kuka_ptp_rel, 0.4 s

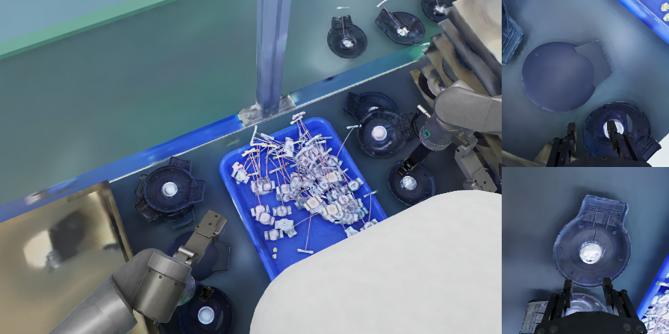R joints 15 74 -45 -107 -82 -63 29, 275 -368 54, -1 0 -100, -27 96 0, 40. L joints -46 56 86 -126 -105 60 52, 226 149 63, 6 -10 -99, -76 -65 2, 40. Camera 113 81 895, 33 -14 -93, -40 -92 0

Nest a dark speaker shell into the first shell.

R: PTP_REL {A1 12.09, A2 -7.25, A3 -4.66, A4 9.74, A5 28.80, A6 7.32, A7 26.75}
R: GRIP(40.7)
L: PTP_REL {A1 -24.63, A2 -12.80, A3 12.07, A4 21.00, A5 -1.44, A6 6.63, A7 -18.65}
